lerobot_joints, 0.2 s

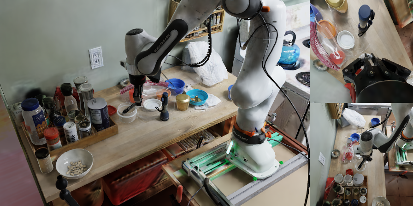R joints 11 5 23 -138 -6 143 -15, 408 272 112, 0 -2 -100, -79 62 -1, 21. Camera -549 781 915, 68 -42 -60, -53 -85 0
{"j1.pos": 10.6, "j2.pos": 5.1, "j3.pos": 23.2, "j4.pos": -138.5, "j5.pos": -5.6, "j6.pos": 143.0, "j7.pos": -14.6, "grip.pos": 24}

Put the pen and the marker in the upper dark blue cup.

{"j1.pos": 10.6, "j2.pos": -7.1, "j3.pos": 23.1, "j4.pos": -137.0, "j5.pos": 3.1, "j6.pos": 131.0, "j7.pos": -21.9, "grip.pos": 0}
